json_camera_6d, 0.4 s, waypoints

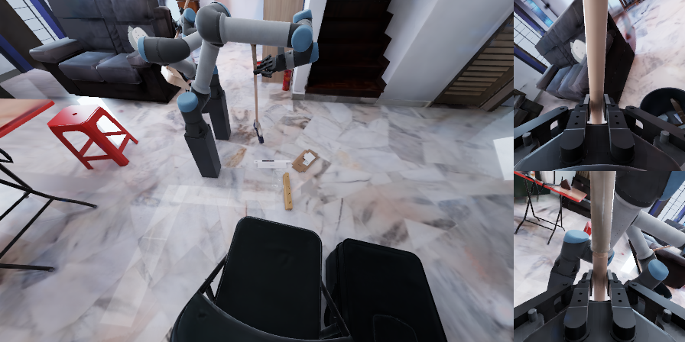R 1 -537 859, -93 7 35, 3 -96 27, 18. L -628 -1131 1300, -63 -28 73, 72 15 68, 17. Camera 1162, 0 -61 -79
{"right": {"position": [0.001, -0.537, 0.859], "rotation": [-0.354, -0.264, -0.897, 0.033, -0.962, 0.270], "gripper": 0.018}, "left": {"position": [-0.628, -1.131, 1.300], "rotation": [0.293, -0.950, -0.107, 0.719, 0.145, 0.680], "gripper": 0.017}}

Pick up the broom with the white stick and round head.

{"right": {"position": [0.001, -0.537, 0.859], "rotation": [-0.353, -0.264, -0.897, 0.035, -0.962, 0.269], "gripper": 0.000}, "left": {"position": [-0.573, -1.235, 1.366], "rotation": [0.268, -0.943, -0.195, 0.812, 0.112, 0.573], "gripper": 0.000}}
